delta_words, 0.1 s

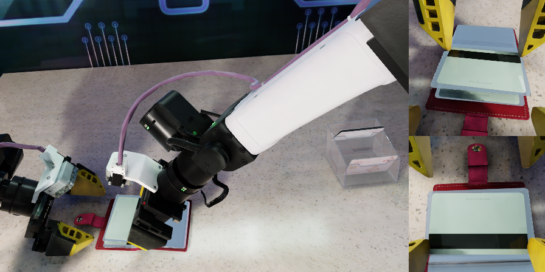R -120 464 338, -64 77 2, 6 2 100, 84. L -205 468 344, 88 48 3, 4 -2 -100, 95. Camera 495, -2 66 75, 100 4 0

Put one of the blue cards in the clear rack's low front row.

R up 3 away 1 tipaway 1 ccw 1 tipleft 1 close 4 L right 6 up 2 away 1 ccw 1 tipright 1 open 1
